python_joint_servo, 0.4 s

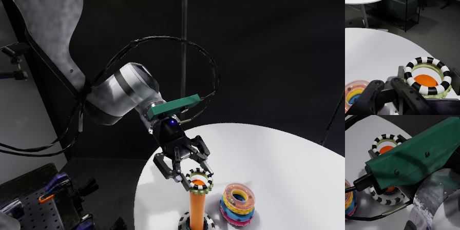R joints 2 13 -17 -136 -78 118 -36, 427 -324 213, -14 -89 -43, -99 15 0, 64. Camera 196 -486 533, 60 65 -47, 73 -69 -1
arm.servo_j([0.036, 0.226, -0.301, -2.368, -1.364, 2.053, -0.624])
arm.gripper.move(0.064)

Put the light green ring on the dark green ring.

arm.servo_j([0.034, 0.328, -0.299, -2.346, -1.383, 2.088, -0.543])
arm.gripper.move(0.046)
